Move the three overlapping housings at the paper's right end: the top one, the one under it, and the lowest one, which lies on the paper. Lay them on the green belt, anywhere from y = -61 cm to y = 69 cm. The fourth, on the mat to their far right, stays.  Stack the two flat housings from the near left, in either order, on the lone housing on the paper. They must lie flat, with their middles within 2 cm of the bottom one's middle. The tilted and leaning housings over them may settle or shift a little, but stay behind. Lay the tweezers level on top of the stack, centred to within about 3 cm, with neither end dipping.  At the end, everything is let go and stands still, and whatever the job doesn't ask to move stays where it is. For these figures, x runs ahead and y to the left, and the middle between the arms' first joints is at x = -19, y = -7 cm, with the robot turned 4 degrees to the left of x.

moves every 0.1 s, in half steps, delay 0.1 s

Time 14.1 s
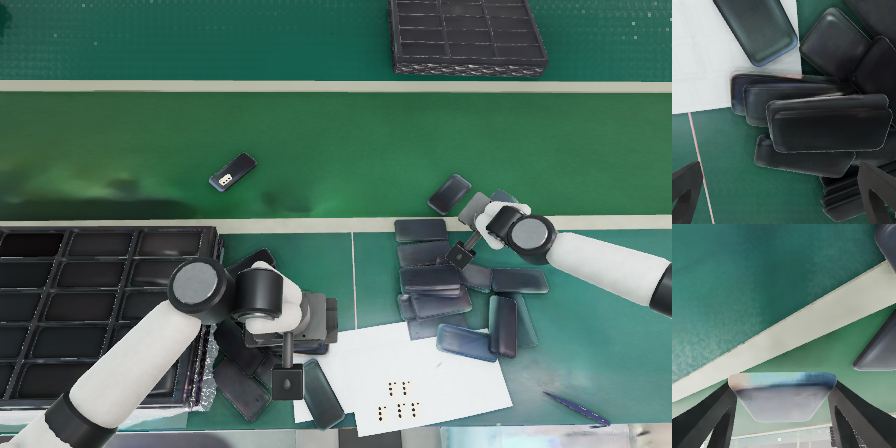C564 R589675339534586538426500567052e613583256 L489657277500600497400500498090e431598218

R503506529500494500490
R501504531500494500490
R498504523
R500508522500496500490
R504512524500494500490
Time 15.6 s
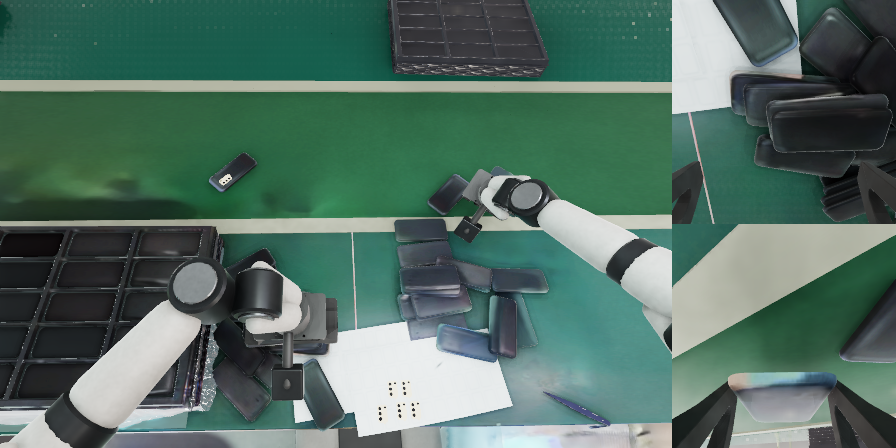C564 R595680357532585541421500561052e601590263 L489657277500600497400500498090e431598218

R500516507
R502514506
R501514504498498501490
R501514504
R499514503
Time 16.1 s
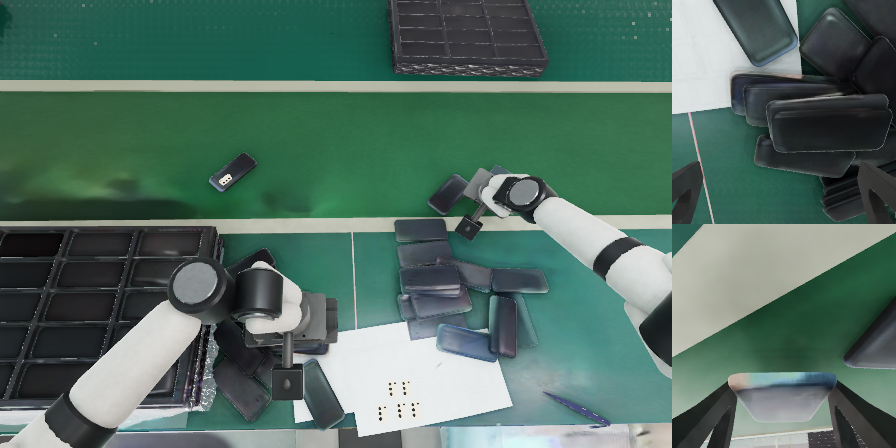C564 R596682359531586541421500561052e597592264 L489657277500600497400500498090e431598218

R497514502
R498514501
R498516501
R498516501
R497516499
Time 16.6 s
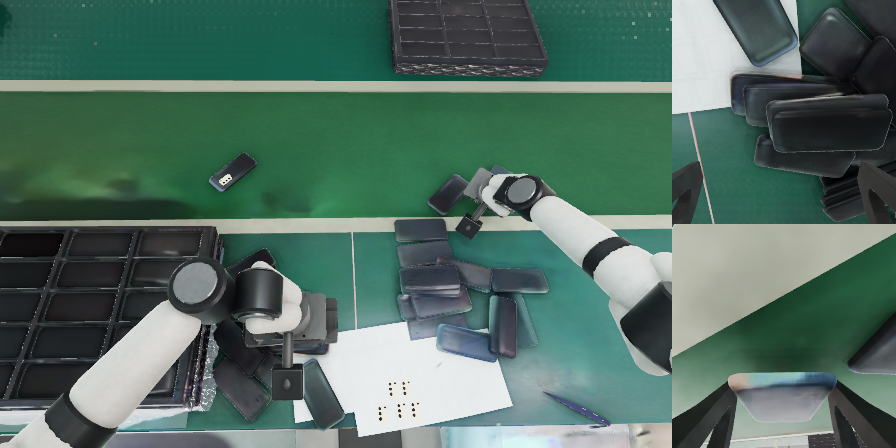C564 R597684360531585542421499561052e593594265 L489657277500600497400500498090e431598218

R497516499e491512501
R497516499
R501518497
R498518497
R495514496
